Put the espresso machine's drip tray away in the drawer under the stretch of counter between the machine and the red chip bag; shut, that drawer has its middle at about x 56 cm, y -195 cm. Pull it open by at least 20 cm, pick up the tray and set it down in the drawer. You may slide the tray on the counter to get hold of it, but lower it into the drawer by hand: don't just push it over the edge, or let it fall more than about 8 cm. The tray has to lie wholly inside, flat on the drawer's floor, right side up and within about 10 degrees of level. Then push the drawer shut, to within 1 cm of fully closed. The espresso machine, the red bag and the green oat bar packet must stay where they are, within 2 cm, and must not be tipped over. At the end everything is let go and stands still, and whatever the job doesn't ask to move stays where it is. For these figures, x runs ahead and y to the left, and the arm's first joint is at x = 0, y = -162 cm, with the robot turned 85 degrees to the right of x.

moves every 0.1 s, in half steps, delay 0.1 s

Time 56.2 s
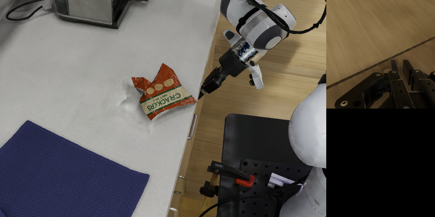C551 R525739457432569475483453414016e571590413

R592414465500494490526
R581382467498492478540
R565356469498490471540
R545362470496492470540
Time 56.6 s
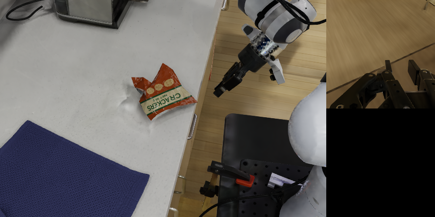C551 R542731455439575475480455413042e574581408

R528376468496494472540
R512416467495496481537
R508450468494498489528
R506476472495500494518
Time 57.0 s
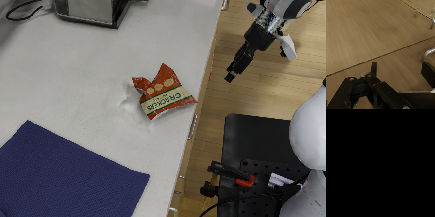C551 R544717455448581474478457412076e571569401

R507490477496500498509
R506492482
R503490488
R500488490
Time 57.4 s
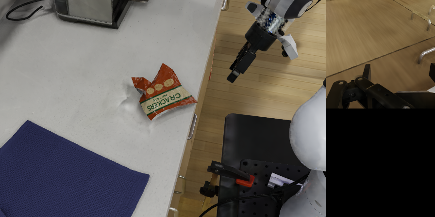C551 R545716453449582473477457413089e570567399

R497488492
R496490495
R498492497
R500496497
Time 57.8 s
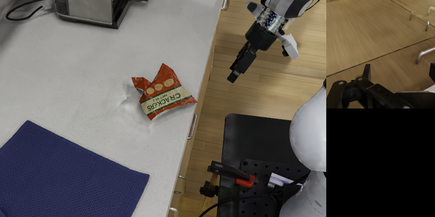C551 R545715452450582472477457413089e570566398

hold
hold
hold
hold
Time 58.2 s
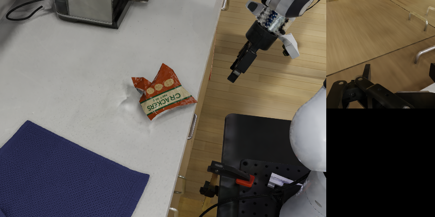C551 R545715451450582472477456413089e570566398

hold
hold
hold
hold
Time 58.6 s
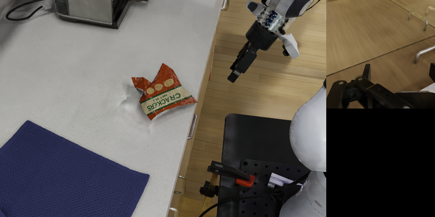C551 R545715451449582472477456413089e570566398

hold
hold
hold
hold
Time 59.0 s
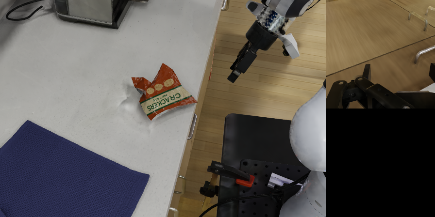C551 R545715451449582472477456413089e570566398

hold
hold
hold
hold
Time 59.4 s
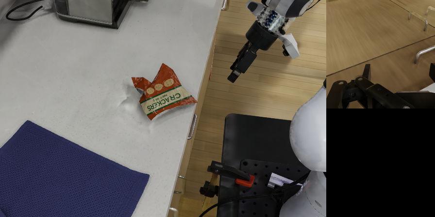C551 R545715451449582472477456413089e570566398

done
